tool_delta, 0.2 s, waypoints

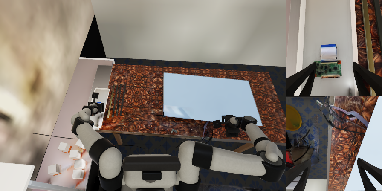R 514 1043 378, 0 100 0, -1 0 100, 89. L -347 1175 613, 7 83 56, 100 -2 -10, 69. Camera 1205, 0 86 52, 100 1 0

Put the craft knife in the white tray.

R500500500500500500499 L520520469497497509458
